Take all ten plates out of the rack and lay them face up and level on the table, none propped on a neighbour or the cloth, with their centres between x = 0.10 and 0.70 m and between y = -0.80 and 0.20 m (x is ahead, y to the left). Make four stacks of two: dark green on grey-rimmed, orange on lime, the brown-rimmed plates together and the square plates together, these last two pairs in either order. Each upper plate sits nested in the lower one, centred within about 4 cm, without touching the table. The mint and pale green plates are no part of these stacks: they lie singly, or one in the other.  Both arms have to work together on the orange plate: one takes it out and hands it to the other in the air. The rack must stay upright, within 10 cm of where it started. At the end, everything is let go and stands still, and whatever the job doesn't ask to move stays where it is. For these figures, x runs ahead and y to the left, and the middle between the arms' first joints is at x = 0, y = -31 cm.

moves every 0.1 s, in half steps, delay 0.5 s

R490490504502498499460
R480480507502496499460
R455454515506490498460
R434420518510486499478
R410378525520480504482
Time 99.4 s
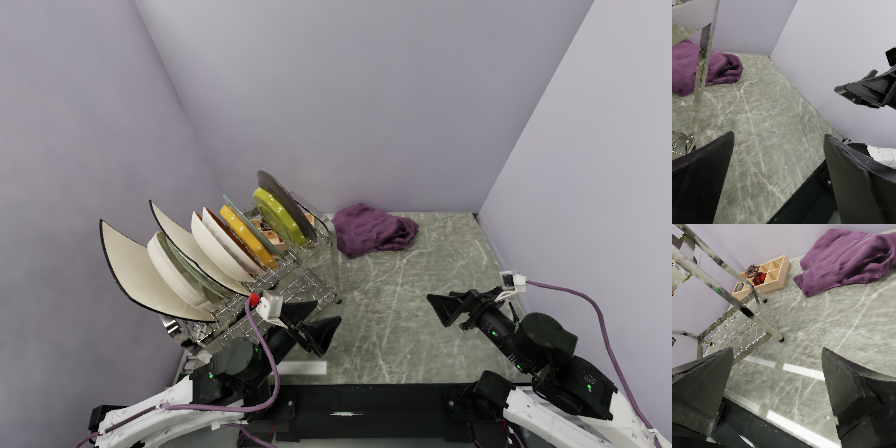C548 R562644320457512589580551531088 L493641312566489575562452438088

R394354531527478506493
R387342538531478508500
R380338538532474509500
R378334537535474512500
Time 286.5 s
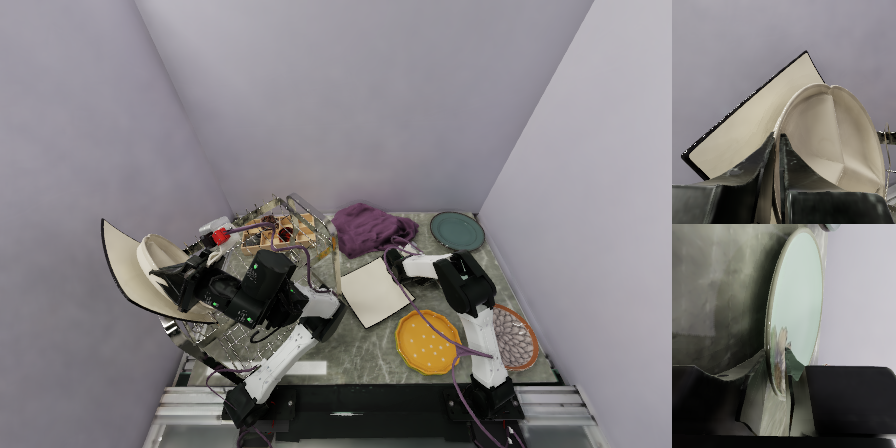C548 R592716375582538542543410497017 L419594308414465537520544587006

R429406467476462513509
R410368470474444522500
R399354469474426531500
R393366469471412536500
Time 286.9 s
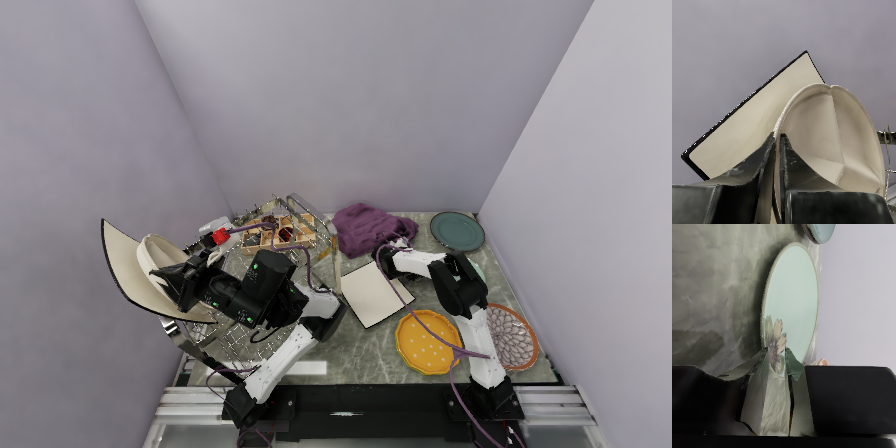C548 R582708377581538545544410496019 L419594308414465537520544587006

R394398470469402532500
R391424475468394528500
R387436479474388525500
R379434480480382526500
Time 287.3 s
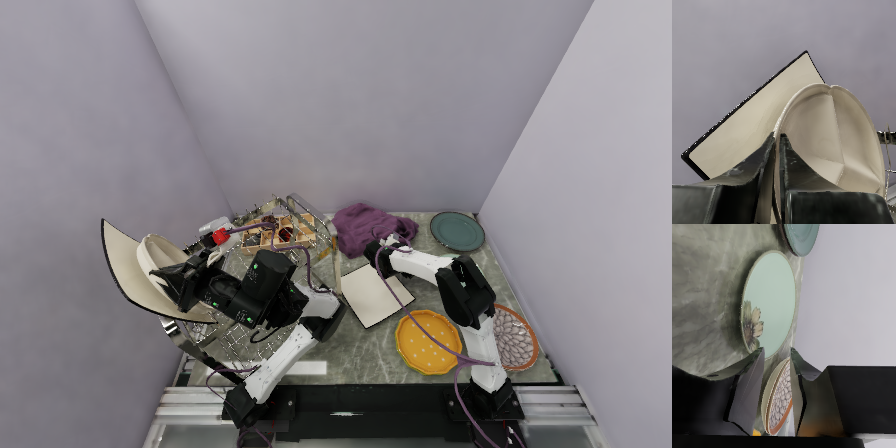C548 R572688373570542558543411512027 L419594308414465537520544587006

R377430477488380526500
R370424473495376528500
R365424467502374527500
R361424462507372526500
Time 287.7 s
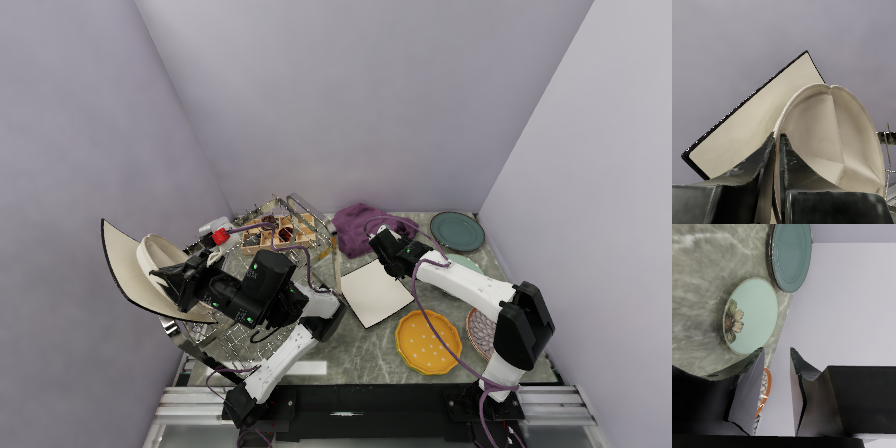C548 R563666368538553576541417537027 L419594308414465537520544588006

R361422456514372525500
R362418451517372525500
R365412445524374527500
R364404435528372529500
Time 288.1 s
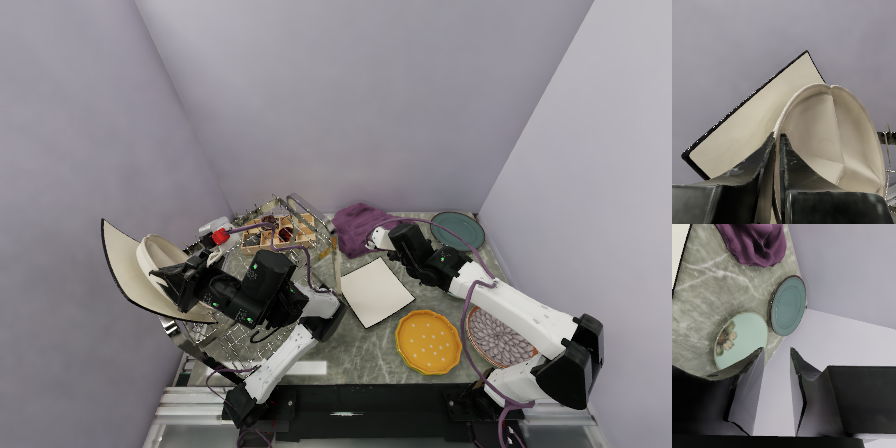C548 R553651365495555583524420554027 L419594308414465537520544588006

R370400433529380530500
R379394428530388532500
R397402433528406532500
R414416437523420530500
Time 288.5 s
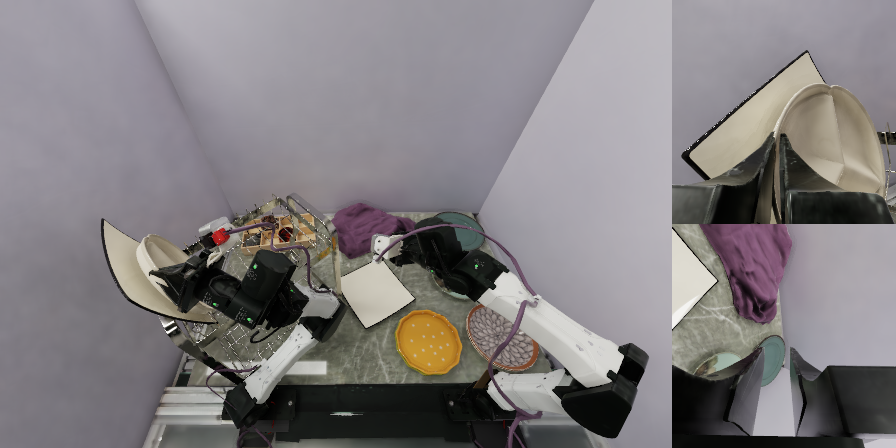C548 R542640360455549574501417556027 L419594308414465537520544588006

R433440447515438524500
R445452455510452521500
R453460461506462519500
R458466467504468517500
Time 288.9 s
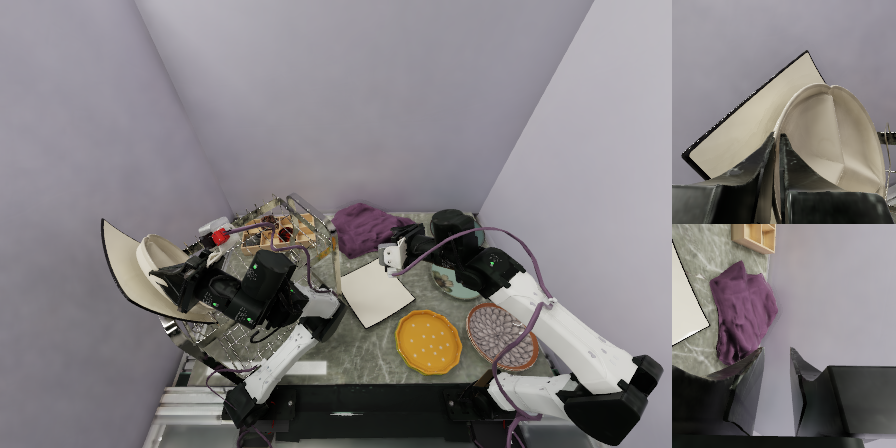C548 R532631356425539554486412544027 L419594308414465537520544588006

R461470470503470516500
R462470472503472516500
R466472474503474516500
R471480475501476513500
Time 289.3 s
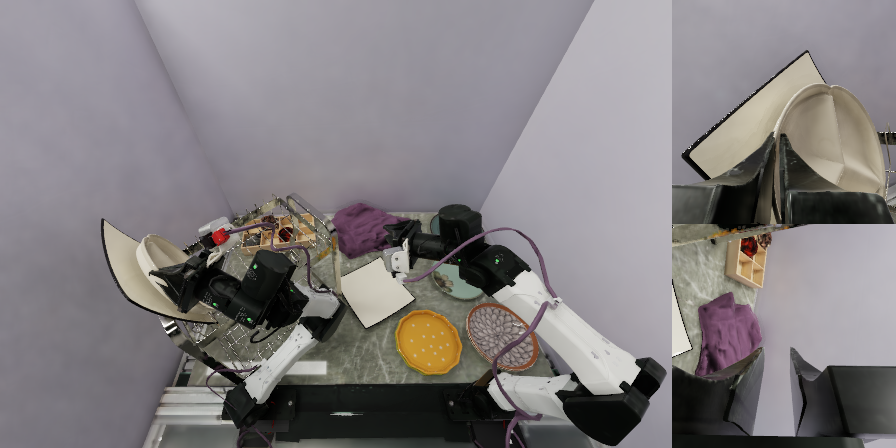C548 R528627353417534545483409538027 L419594308414465537520544588006

R476490478498480510500
R481498482495484507500
R487504485495488504500
R492508491494492502500
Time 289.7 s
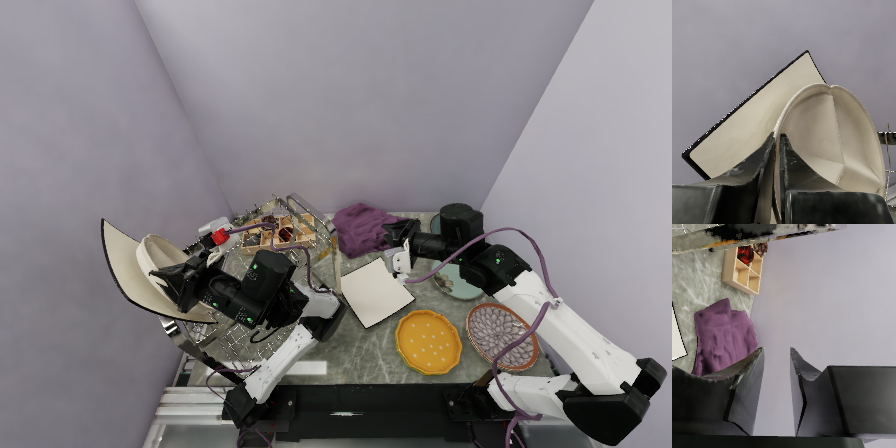C548 R526624352415531542484408535027 L419594308414465537520544588006

R496510495494496500500
R499512498
R501510502
R504508502
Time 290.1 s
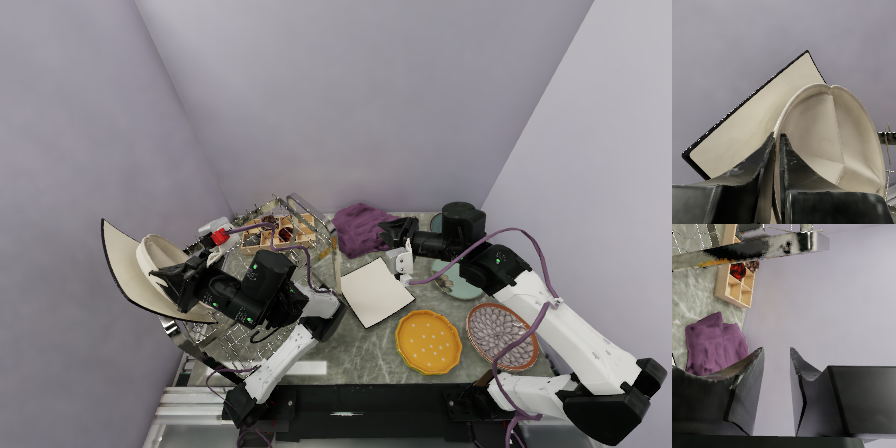C548 R524622350410526536485407532027 L419594308414465537520544588006

R504508502
R504508502
R503508500
R503506500
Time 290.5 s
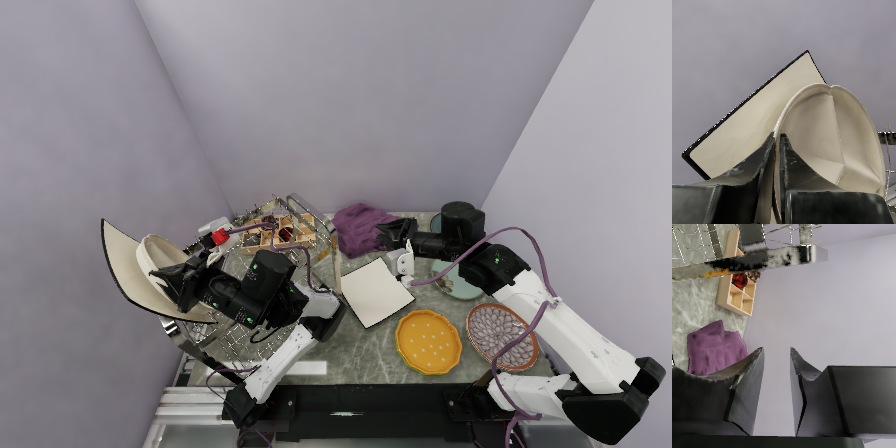C548 R523622349409526533485407533027 L419594308414465537520544588006

R503506500
R503506500
hold
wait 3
L506468498495494510494
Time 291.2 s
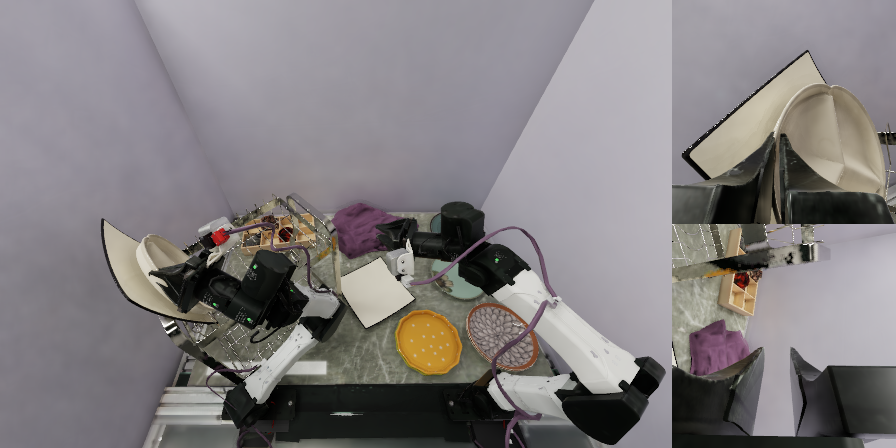C548 R523623349410527533485407534027 L419594308414465537520544588006

L510434494490488522494
L513402491488486529494
L512372487486484536494
L510354484488486535494
L507350481489486533494
L507350481492486531494
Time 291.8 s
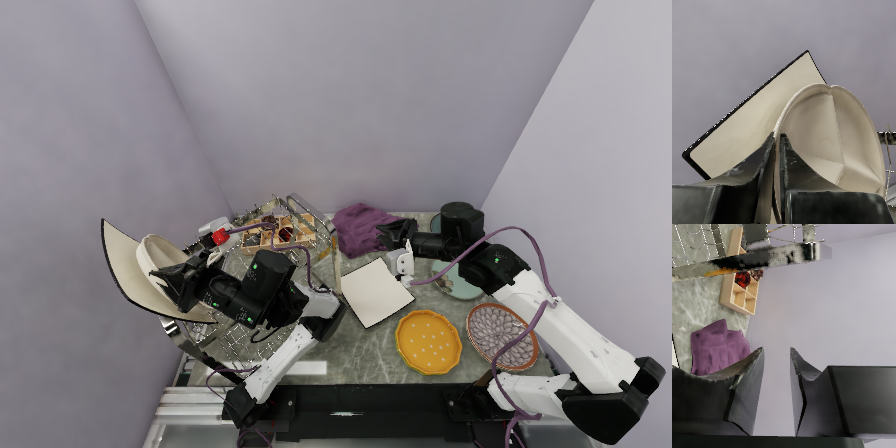C548 R523623349410527533485407534027 L420594308414465536519544588006

L508354482494486527494
L510372481495486525494
L510388481497486524494
L505418475498486523494
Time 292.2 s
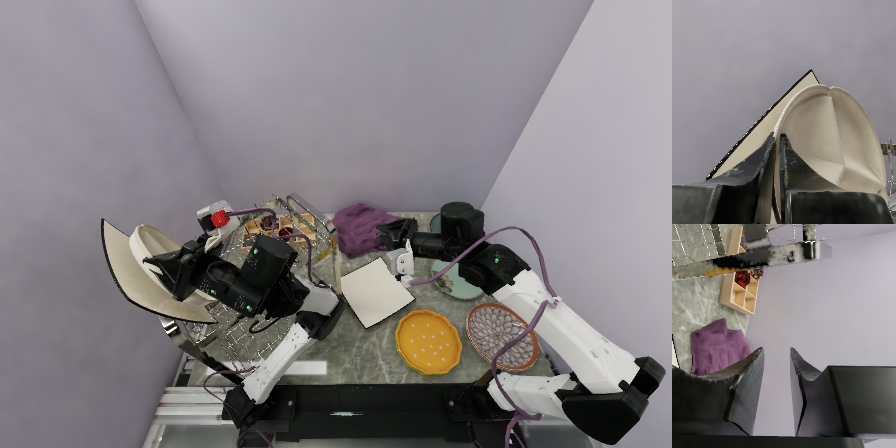C548 R523623350410527534485407534027 L421582310415463537518547586006

L499436472498486523494
L496446469498486523494
L496446469497484524494
L498444470495486525494
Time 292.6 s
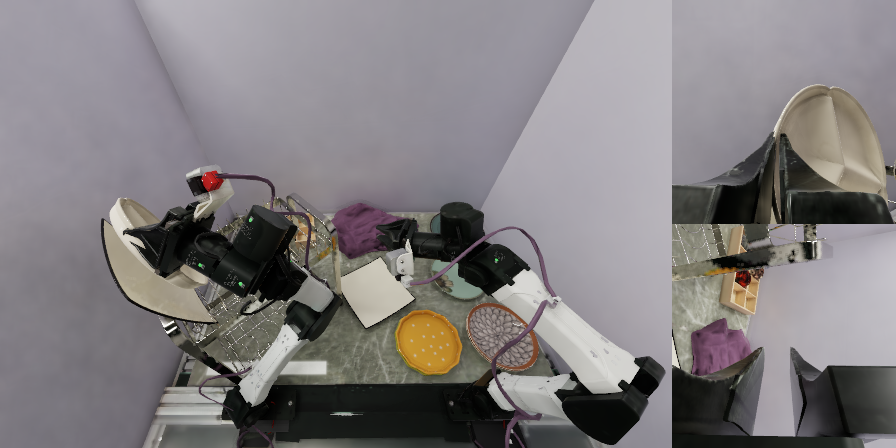C548 R523623350410527534485407535027 L422568311416463538517549585006

L499442472494486527494
L499444472494486527494
L503448476494486527494
L509456486493488525494
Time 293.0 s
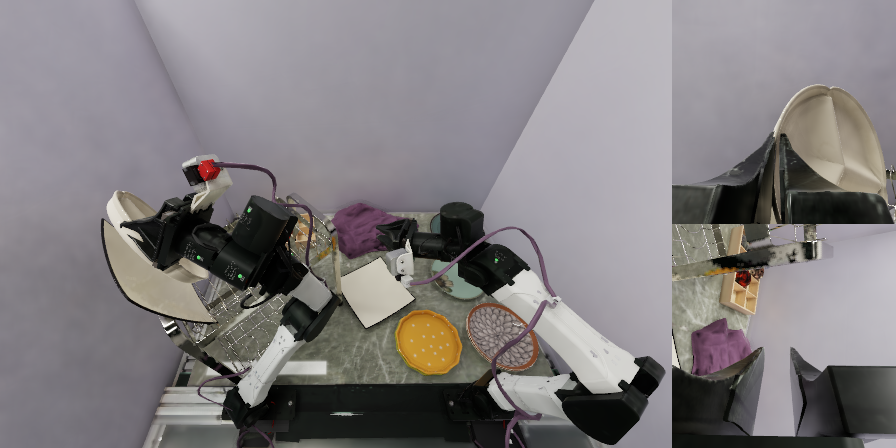C548 R523623350410528534485407535027 L423567311415463538518547586006

L516464497493490522494
L518474505493494517494
L515484508496496511494
L511492509497498505494
